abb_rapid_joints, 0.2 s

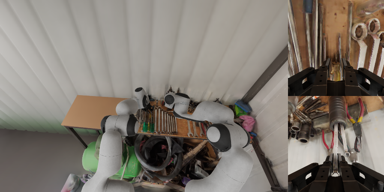R joints -25 37 43 -100 -95 141 -127, 772 -143 218, 70 -26 -66, 36 93 3, 8. L joints 1 52 -14 -82 -12 134 -43, 709 66 29, -2 -33 -94, -2 -94 33, 22. Camera -63 76 1146, 66 5 -75, 8 -100 1
T_ROB_R: MoveAbsJ [-25.4,36.9,43.2,-99.8,-94.7,141.0,-126.6], vmax, fine, tool0;
T_ROB_R: g_MoveTo 8.1;
T_ROB_L: MoveAbsJ [1.0,52.1,-13.9,-82.1,-11.7,134.2,-43.0], vmax, fine, tool0;
T_ROB_L: g_MoveTo 21.6;

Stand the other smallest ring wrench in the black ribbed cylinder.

T_ROB_R: MoveAbsJ [-23.8,39.8,41.9,-97.8,-98.8,141.5,-124.2], vmax, fine, tool0;
T_ROB_R: g_MoveTo 0.2;
T_ROB_L: MoveAbsJ [1.0,52.2,-13.9,-83.3,-11.7,135.7,-42.8], vmax, fine, tool0;
